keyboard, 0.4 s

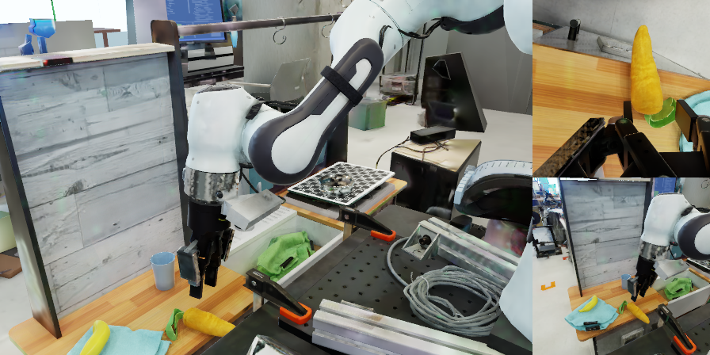R -109 468 636, -10 99 -14, -40 -17 -90, 42. Camera 554, 0 38 92, 100 0 0

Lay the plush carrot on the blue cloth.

-
